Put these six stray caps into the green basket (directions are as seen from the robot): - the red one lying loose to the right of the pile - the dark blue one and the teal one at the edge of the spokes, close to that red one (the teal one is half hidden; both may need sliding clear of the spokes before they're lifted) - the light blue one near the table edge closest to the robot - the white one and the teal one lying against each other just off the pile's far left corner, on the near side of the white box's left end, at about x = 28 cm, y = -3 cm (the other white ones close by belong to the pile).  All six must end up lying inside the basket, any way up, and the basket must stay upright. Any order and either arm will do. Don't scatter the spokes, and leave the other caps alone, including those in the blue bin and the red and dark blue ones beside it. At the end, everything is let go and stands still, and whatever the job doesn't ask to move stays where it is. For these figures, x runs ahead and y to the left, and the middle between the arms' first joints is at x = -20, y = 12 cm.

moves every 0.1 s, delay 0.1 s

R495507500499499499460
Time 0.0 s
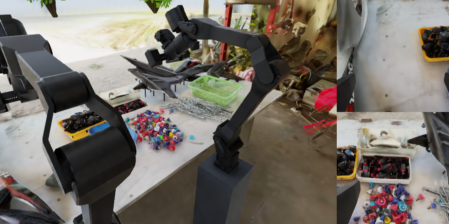C529 R489556448446560559574499568087 L406560369448565555573500568086

R490514499498499497460
R479530499494497493460
R471542498491495489481
R463552497487493484500
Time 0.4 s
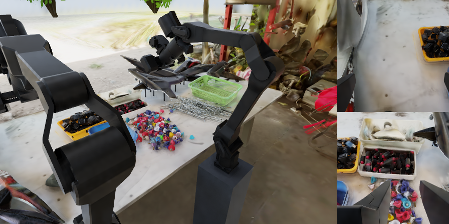C529 R483564448449567554571497571030 L406560369448565555573500568086

R460556497484491480500
R461559498482490479500
R464562498482490478500
R470557500485491481500
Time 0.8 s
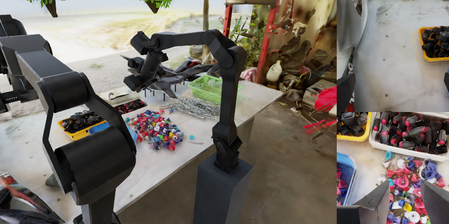C529 R466590446467590527559497581029 L406560369448565555573500568086

R475553501487492484500
R483543503491495489500
R488536502493497492500
R494524501496498495500
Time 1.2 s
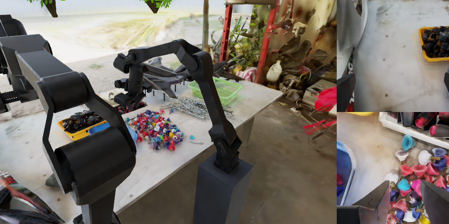C529 R459609447483598512552499586029 L406560369448565555573500568086

R497516502498499497500
R499507502
R500502501
hold
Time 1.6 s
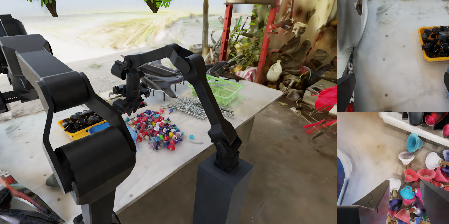C529 R458613447485598510551499586029 L406560369448565555573500568086

hold
R496507504
R493513508
R491518511
R492521511
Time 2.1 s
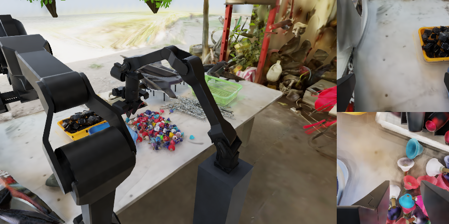C529 R456617449485598510551499586029 L406560369448565555573500568086

R494522508
R495521504
R497517501
R498513501
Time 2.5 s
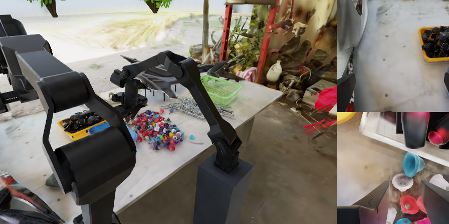C529 R454626451485598510551499586029 L406560369448565555573500568086

R499506501500500501470
R500501500500500501470
R500499500500500500482
R500500500500500500484
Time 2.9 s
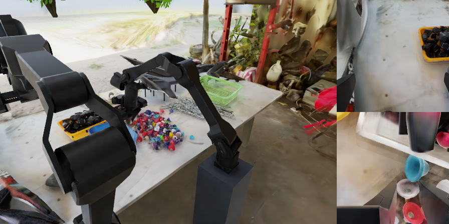C529 R454627451484598510551499586017 L406560369448565555573500568086

R500500500500500500484
R500500500500500500484
hold
R499493498
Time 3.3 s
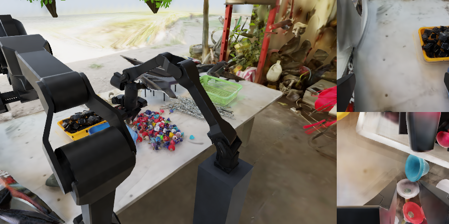C529 R454627451484598510551499586017 L406560369448565555573500568086

R497487496
R500475499
R503468501
R504473503
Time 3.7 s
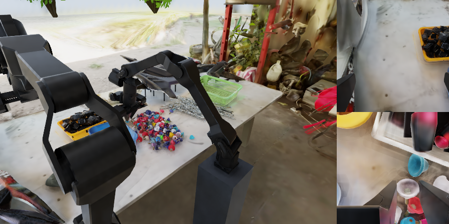C529 R453619451485598510551500586017 L406560369448565555573500568086

R504482503
R503492501
R501498501
hold
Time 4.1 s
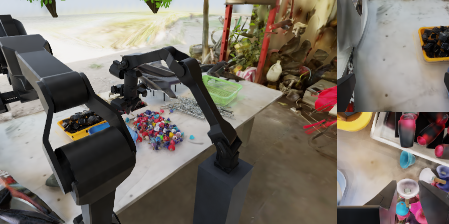C529 R454614452485598510551499586017 L406560369448565555573500568086

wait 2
R504492502500502500490
R508486504501503500490
R520473511503509502490
R529463517504514502490
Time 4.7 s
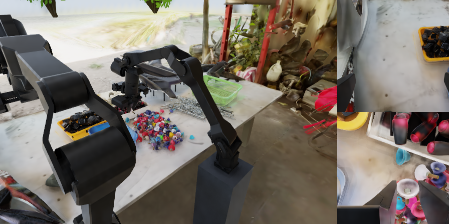C529 R458609453484598512554499584017 L406560369448565555573500568086

R545461526505522503490
R555463531507527504490
R562476535508532505490
R565485537509534505490
